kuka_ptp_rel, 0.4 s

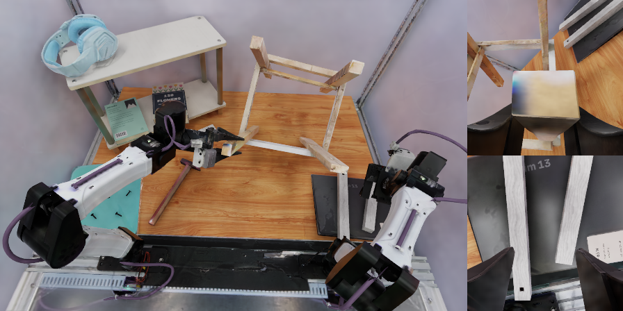R joints -40 55 49 -53 -15 -22, 184 -423 147, 54 -14 -83, -24 -97 0, 69. L joints -31 74 54 4 64 63, 245 0 284, -9 -99 -11, -65 14 -75, 31. Camera -173 15 846, 57 -1 -82, 3 -100 3

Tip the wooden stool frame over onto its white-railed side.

R: GRIP(67.7)
L: PTP_REL {A1 0.10, A2 -2.42, A3 -13.91, A4 16.44, A5 0.56, A6 1.29}
L: GRIP(0.0)
